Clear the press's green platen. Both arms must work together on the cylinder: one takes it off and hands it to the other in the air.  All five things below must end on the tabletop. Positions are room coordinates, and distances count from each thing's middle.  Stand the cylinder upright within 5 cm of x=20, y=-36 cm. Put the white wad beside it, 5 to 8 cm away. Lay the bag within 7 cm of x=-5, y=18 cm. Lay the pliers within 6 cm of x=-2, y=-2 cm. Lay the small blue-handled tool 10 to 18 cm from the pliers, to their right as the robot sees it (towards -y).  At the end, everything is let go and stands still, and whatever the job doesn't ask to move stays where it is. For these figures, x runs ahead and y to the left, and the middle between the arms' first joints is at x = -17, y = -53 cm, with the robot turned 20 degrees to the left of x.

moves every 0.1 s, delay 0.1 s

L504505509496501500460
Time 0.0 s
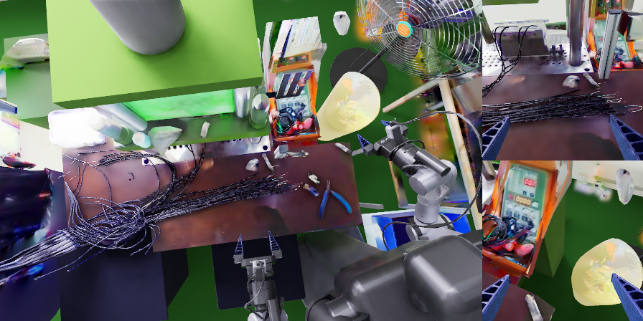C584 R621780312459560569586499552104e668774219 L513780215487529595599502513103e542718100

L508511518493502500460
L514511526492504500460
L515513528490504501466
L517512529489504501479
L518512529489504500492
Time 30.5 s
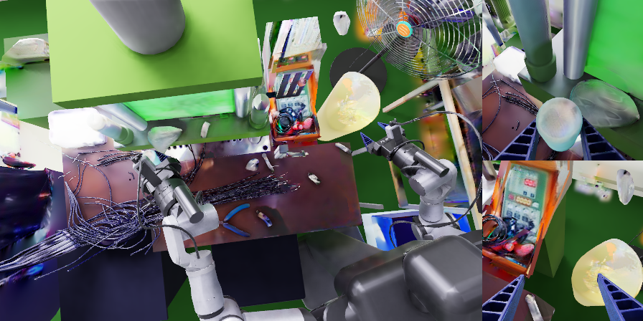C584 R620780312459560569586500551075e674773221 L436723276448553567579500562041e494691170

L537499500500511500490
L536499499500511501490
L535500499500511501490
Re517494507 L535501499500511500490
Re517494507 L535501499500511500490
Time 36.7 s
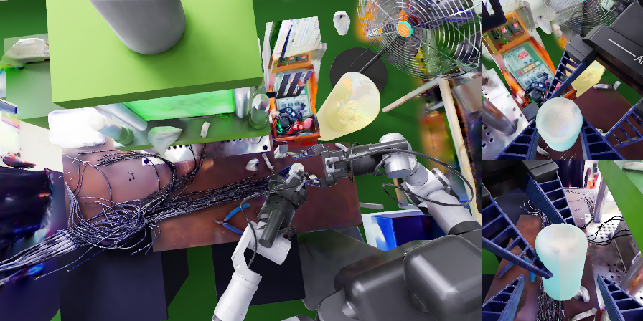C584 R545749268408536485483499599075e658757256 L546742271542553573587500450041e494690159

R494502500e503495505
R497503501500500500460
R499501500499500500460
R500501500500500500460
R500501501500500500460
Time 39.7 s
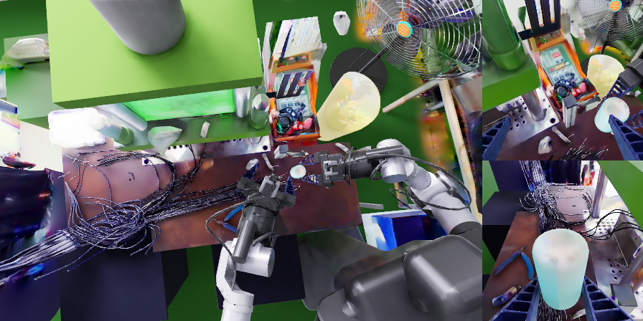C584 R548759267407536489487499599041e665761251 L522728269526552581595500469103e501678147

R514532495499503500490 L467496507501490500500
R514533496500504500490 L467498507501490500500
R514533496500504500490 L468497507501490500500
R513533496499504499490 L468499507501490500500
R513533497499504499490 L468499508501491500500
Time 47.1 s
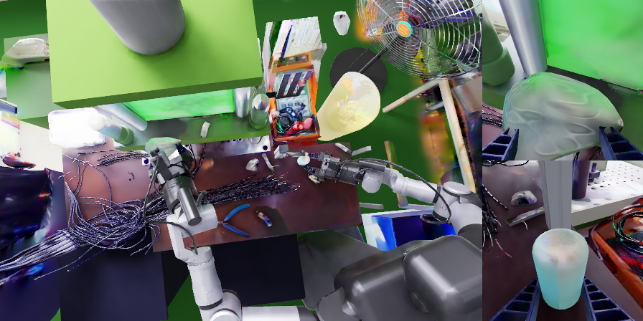C584 R565825285410535527528499596041e681763244 L441737281458547578588499548073e492704167

L510520473499499501500
L509526475499497501500
L509527477499498500500
L509529478499498499500
L507527478499497500500
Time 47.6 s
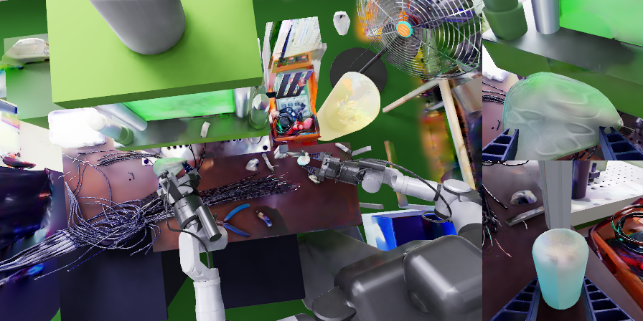C584 R565825285410535526528499596041e681762245 L443747270453547575585499553073e493699156

L508528478499498500500
L507528477500498500500
R500501500 L507529476499498500500
R500502500 L506529477499498500500e502510486
R500502500500500500531 L504528477499497500500e502516485
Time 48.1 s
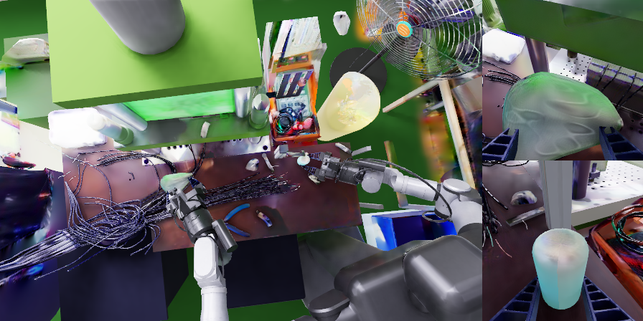C584 R565825285410535527528499596043e681761246 L446762257449546573582500557073e495700148

R500501500500500500531e499497505 L503528476499496499500
R501501500500500500525e500497505 L503527477500497499500
R501500500500499500506 L502527477500497499500
L501528475500496499500
L500527477500496500500
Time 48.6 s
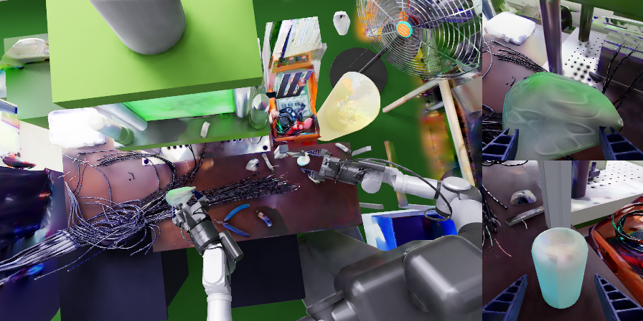C584 R565825285410536526528500596069e682761246 L447774246445546570579500562073e497708141

R505495498e507506487 L500528477499496499500
R510491497e514512473 L499527477500497499500
R512487498 L498526476500497500500e512526483
R511485497 L497528475500496500500
R511485497 L496526477500496500500
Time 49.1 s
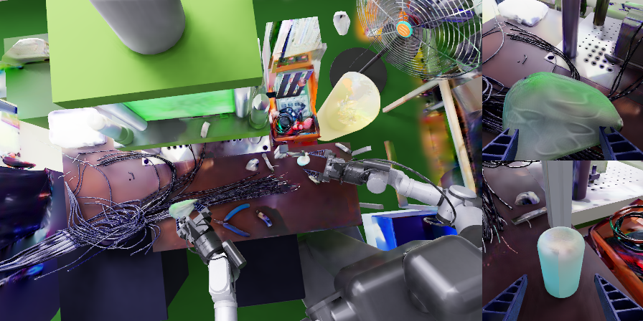C584 R570821284410536525527499596069e687763239 L446788235441546566575500567073e502720133

R511484497 L495527476500496499500
R513483498e517494495 L495527477500497499500
R516482498 L494527476500496500500
R518479498 L493526476500496500500
R520477498 L494527476500496499500
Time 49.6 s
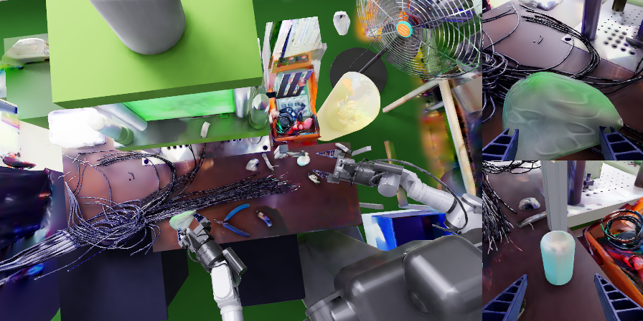C584 R578813283410536526527500596069e696762233 L444802223437546562570500571073e510732128

R521476499 L492526476499496499500
R520476498 L492526476499497500500
R520476498 L492527478500497500500e519524497
R519478498 L493528479500496499500
R511486498 L494516488
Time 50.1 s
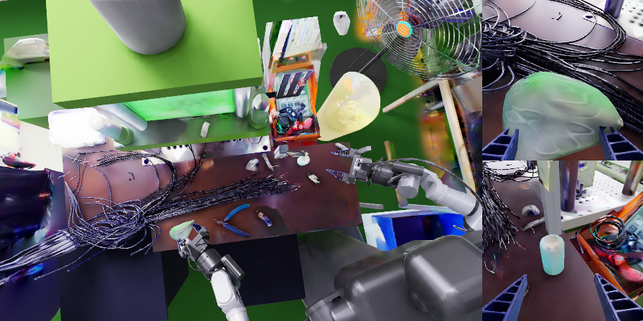C584 R590801282410536526527499596069e707754231 L441816212434547558566500575073e518743126

R509488498 L496514494
R511487498 L497516496
R511487500 L499518494
R507490499 L498514495500499500500
R506492499 L498510498
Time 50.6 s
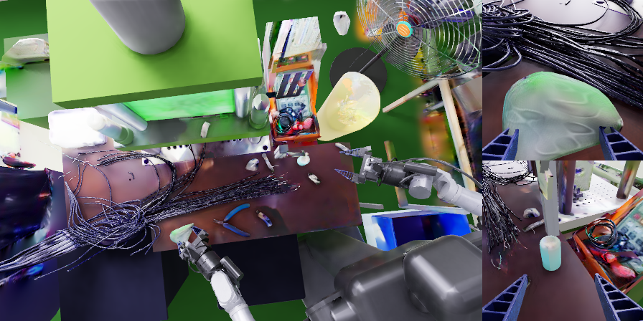C584 R595796282410536526527499596069e713748231 L439823209433547557565500576073e522750128

R505493499 L499508499
R504493499 L500506500
R503494499 L500505499
R502495500 L500504500
R502496500 L500505500
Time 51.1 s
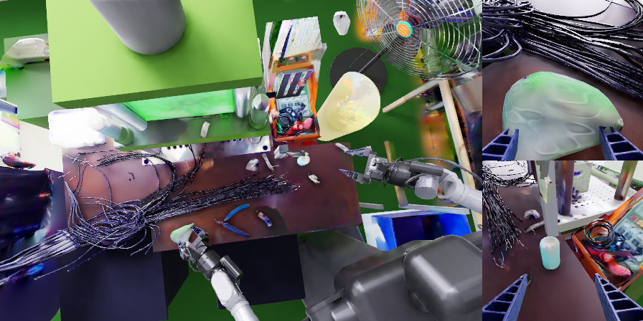C584 R598793282410536526527499596069e716745231 L439826209433547557565500576073e524753130

R502496499 L500505500
R502496499 L500504500
R501497500 L500502500
hold
hold
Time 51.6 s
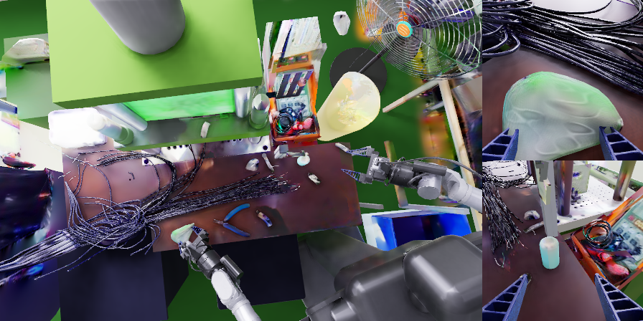C584 R599792282410536526528500596069e717743231 L439828209433547557565500576073e525754131

hold
hold
R498500499
R499499499
hold
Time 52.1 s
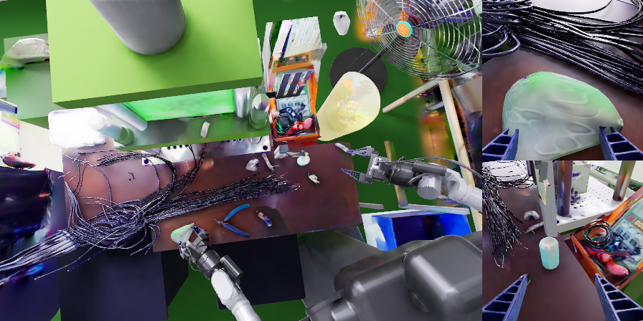C584 R599791282410535526528500596069e717743232 L439828209433547557565500576073e525754131

hold
hold
hold
L500500500500500500531
L500500500500500500531
L500500500500500500520
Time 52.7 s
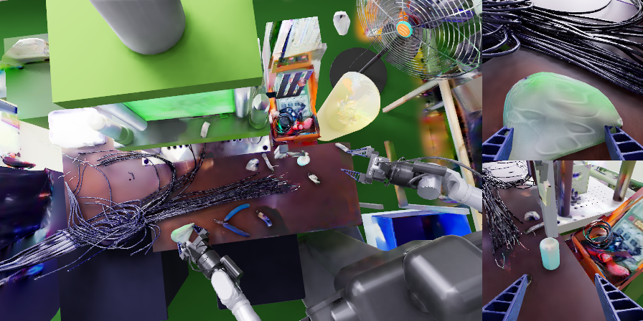C584 R599791282410535526528500596069e717743232 L439828209433547557565500576099e525754131

hold
hold
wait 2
L505491495
L511482491
L517471487
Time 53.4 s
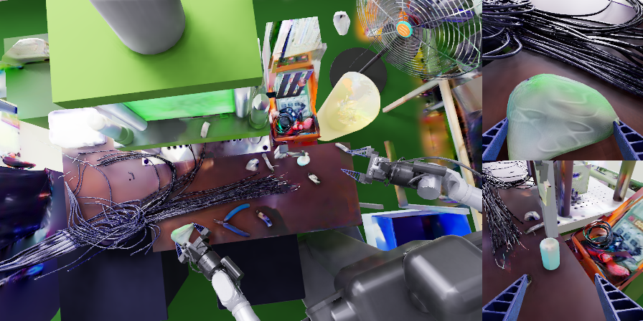C584 R599791282410535526528500596069e717743232 L441824207433547557565500576103e524750127

L522464486500502500500
L517467501500508500494
L511473515499512499494
L505478525499514499487
L503483528499515500487
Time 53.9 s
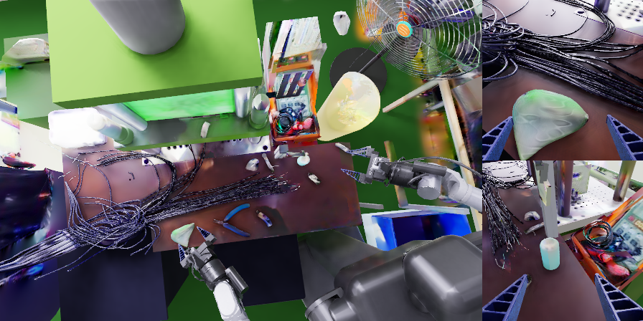C584 R599791282410535526528500596069e717743232 L448808210443548566576500565093e519735120

L501485528499515500487
L501485528499514499487
L501484527499513499487
L502483527499513499487
L503482528499512500487
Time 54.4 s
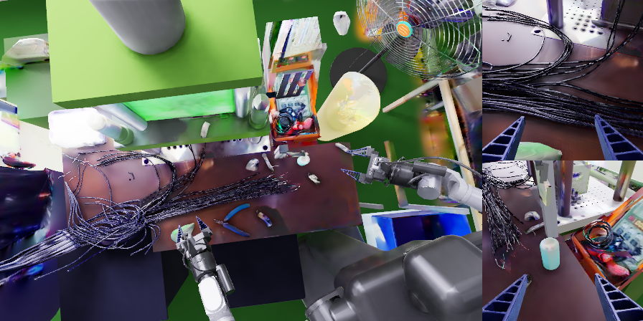C584 R599791282410535526528500596069e717743232 L449799227464550579591501541066e506724128

L503480529499512500487
L506475534499514499487
L506470538499515499487
L507467540499514500488
L508466539499513500493
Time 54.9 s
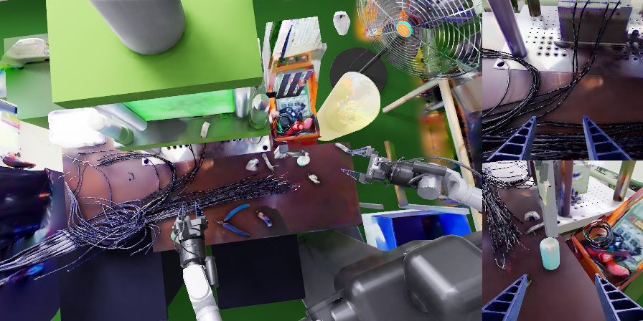C584 R599791282410535526528500596069e717743232 L453784246487551585599500516044e498714141

L510465539499512500500
L510464538499510500500
L511462537499509500500
L512462536500508500500
L513461535500507501500
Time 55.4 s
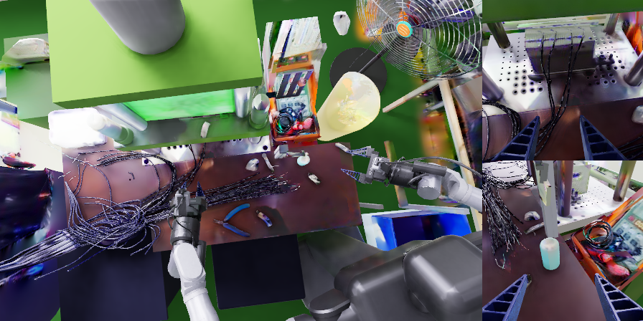C584 R599791282410535526528500596069e717743232 L458767264501553585600500499043e493706153

L514460535500506500500
L514458534500504500500
L515459534500504500500
L516459532501504500500
L516459531
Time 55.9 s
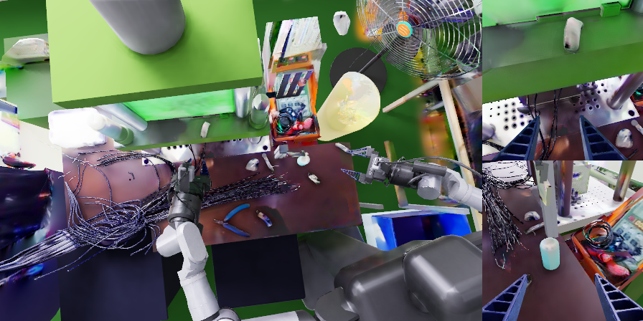C584 R599791282410535526528500596069e717743232 L466746281508553584600500490043e492703165

L513467524
L511475519500502500500
L504489509
L501496503
L499502499
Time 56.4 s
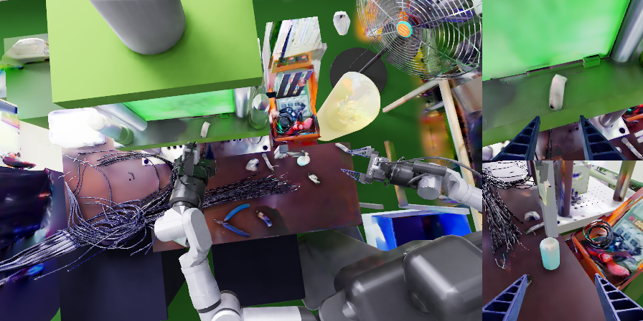C584 R599791282410535526528500596069e717743232 L470735289510553584599500488043e493702174

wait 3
L500505507500501500500
L500509514500502500500
L501511519500503500500
L500511521
L501511521
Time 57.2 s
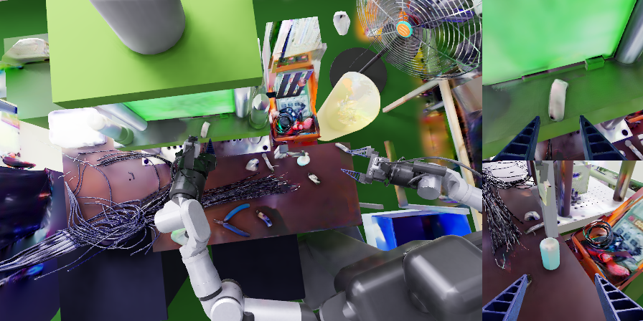C584 R599791282410535526528500596069e717743232 L470740296513553584599500485043e494705181

L501511520500501500500
L501509516
L501506511
L500502505500500500494
L500500502500500500494
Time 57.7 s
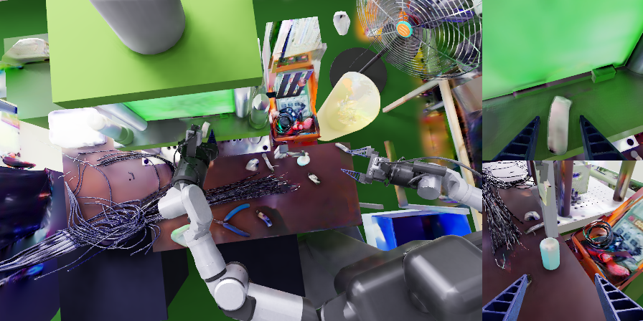C584 R599791282410535526528500596069e717743232 L471744303513553584599500484039e496708189

L499500500500500500488
L500500500500500500488
L500500500500500500488
L501500501500500500488
L501500500500500500490
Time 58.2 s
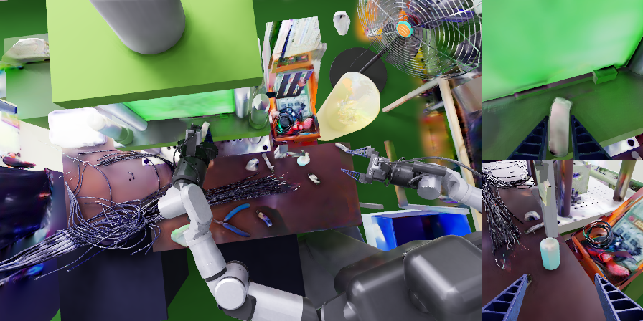C584 R599791282410535526528500596069e717743232 L471744303513553584599500484019e496708190

L501500500500500500495
hold
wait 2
L499492498500500500507
L499483495
L500478494
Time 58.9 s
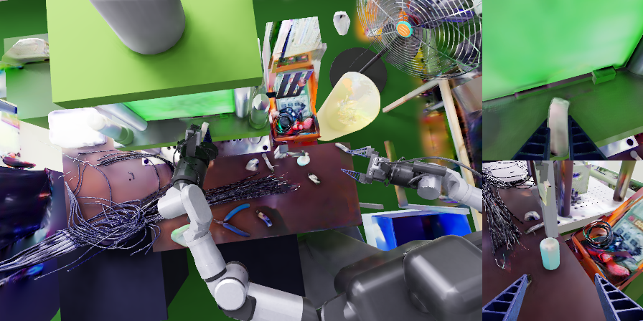C584 R599791282410535526528500596069e717743232 L470740302513553584599500485018e496707189

L501478495
L502486498
L501494500
hold
hold
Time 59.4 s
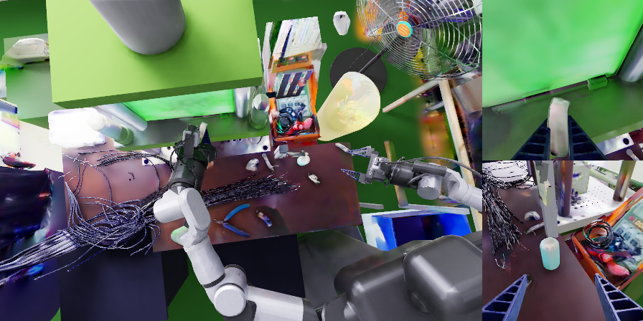C584 R599791282410535526528500596069e717743232 L471736301513553584599500484018e495704185

hold
L503500489
L505500478
L508505471
L513510470
L516517472500502500500
L519521476
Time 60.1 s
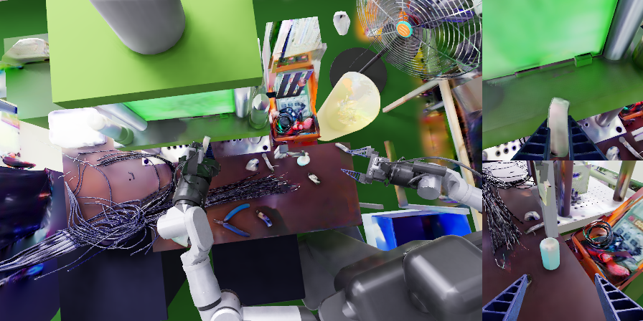C584 R599791282410535526528500596069e717743232 L476740286514552584599500484018e493701169

L520525480499503500500
L520527483499503500500
L519527484499502500500
L520527484499502500500
L521526485500503500500
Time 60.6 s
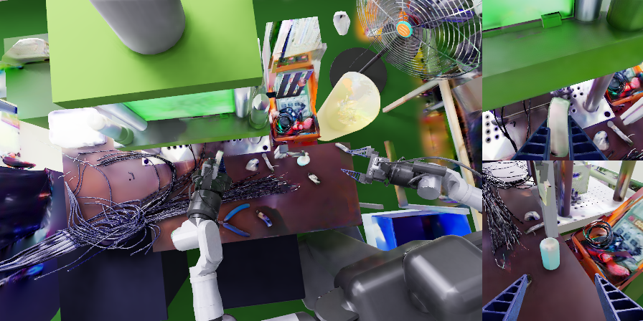C584 R599791282410535526528500596069e717743232 L486753278517553583598500480018e493700159

L521526485
L521526486499502500500
L522526486499503500500
L523525487
L523525488500502499500
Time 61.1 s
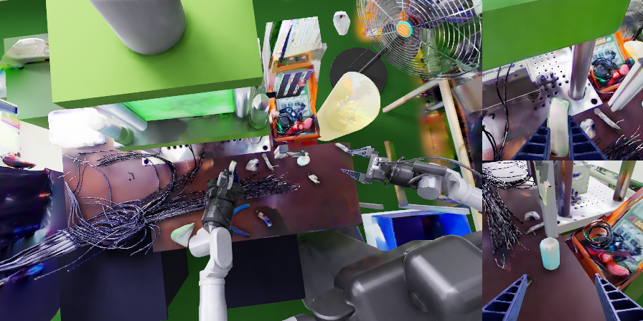C584 R599791282410535526528500596069e717743232 L495765272519553583597500477018e493701155

L524526488
L523526489500502499500
L525526490500503500500
L525525491500503500500
L526525491
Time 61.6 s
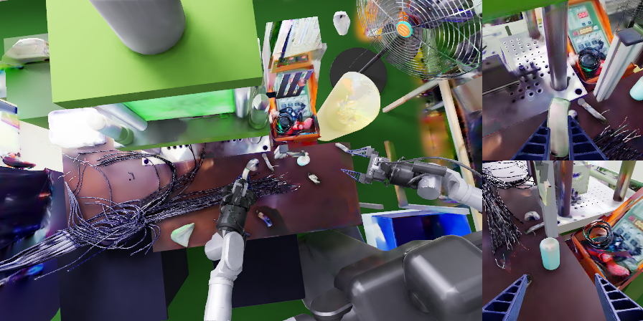C584 R599791282410535526528500596069e717743232 L508779266523553582596501472018e493706153

L526525492499502499500
L527523494499503499500
L527522495
L528522496500503499500
L529523496500504499500
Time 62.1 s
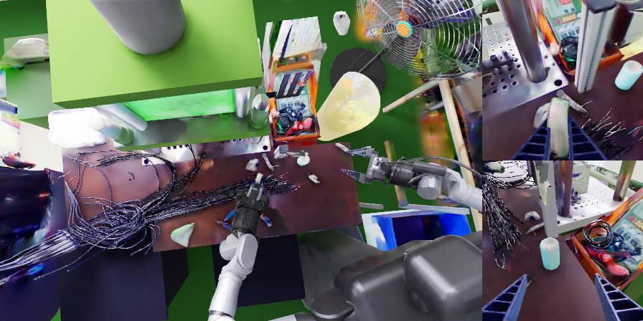C584 R599791282410535526528500596069e717743232 L521790264527553580595500468018e493710156

L527522499
L528521499500502500500
L530520500500503500500
L529520501500503500500
L530519503500503500500
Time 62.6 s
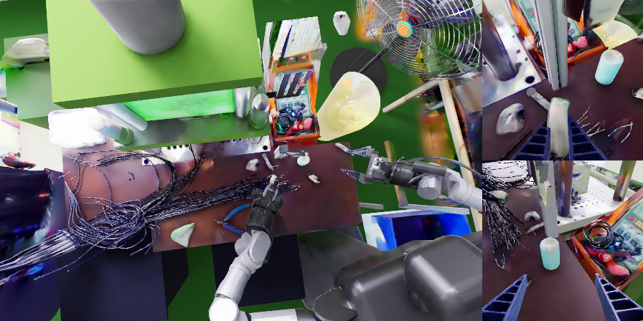C584 R599791282410535526528500596069e717743232 L535801264531553579593500464018e493718164

L529519504499503500500
L528519505
L527518507500502500500
L528518508500503500500e508523516
L527517509500503500500
